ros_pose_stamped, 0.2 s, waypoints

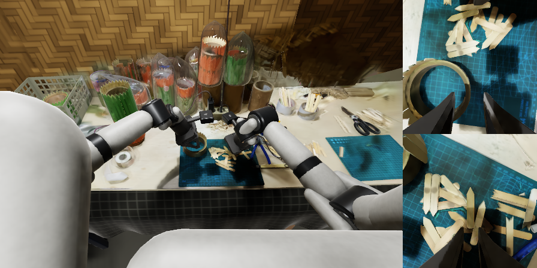R 553 -64 58, 36 19 -91, 47 -88 1, 15. L 542 73 96, 9 -47 -88, -99 -16 -1, 30. Base. Camera 61 59 630, 70 -1 -71, 0 -100 1
right_pose: {position: {x: 0.5527, y: -0.0638, z: 0.0577}, orientation: {x: -0.949, y: -0.236, z: -0.203, w: 0.047}}
right_gripper: {position: 0.0152}
left_pose: {position: {x: 0.5424, y: 0.0731, z: 0.0962}, orientation: {x: 0.737, y: -0.629, z: 0.193, w: 0.155}}
left_gripper: {position: 0.0297}
base: {forward: 0.0000, left: 0.0000, turn_left: 0.000}

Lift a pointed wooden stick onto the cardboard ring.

right_pose: {position: {x: 0.5543, y: -0.0624, z: 0.0508}, orientation: {x: -0.949, y: -0.240, z: -0.202, w: 0.044}}
right_gripper: {position: 0.0160}
left_pose: {position: {x: 0.5440, y: 0.0704, z: 0.0919}, orientation: {x: 0.738, y: -0.628, z: 0.191, w: 0.155}}
left_gripper: {position: 0.0291}
